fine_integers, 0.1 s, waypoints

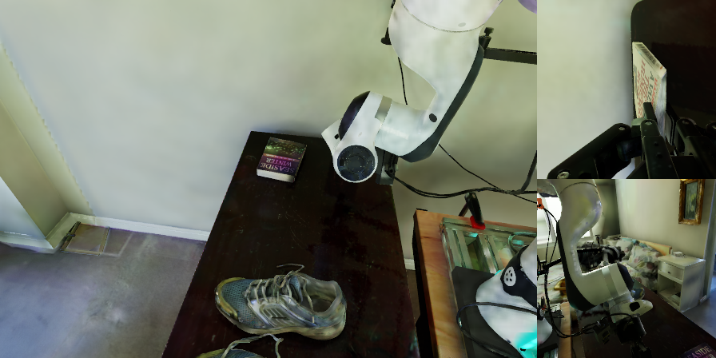R 344 -380 99, 0 -85 -52, -1 52 -85, 13. Camera 389 380 642, 19 -71 -67, -97 -25 0
34382,-38008,9890,115,-27300,15368,1281

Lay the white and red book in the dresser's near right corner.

34479,-37995,9115,153,-27228,15654,1848
